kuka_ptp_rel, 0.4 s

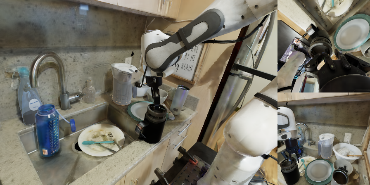R joints -8 -16 7 -147 -12 121 139, 377 -51 329, -17 -18 -97, 72 -70 1, 38. Camera 30 502 687, 59 -69 -42, -71 -69 13

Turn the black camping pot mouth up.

PTP_REL {A1 1.72, A2 1.51, A3 1.14, A4 11.18, A5 0.63, A6 -14.43, A7 -4.23}
GRIP(36.8)
